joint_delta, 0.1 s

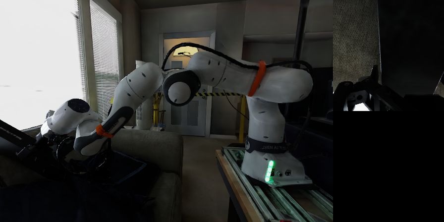R joints 8 76 -14 -52 -31 176 38, 937 38 249, 78 -13 -62, 4 99 -15, 88. Camera 308 581 526, 11 -98 -16, -99 -11 0

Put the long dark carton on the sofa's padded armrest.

R479529532560507468458500
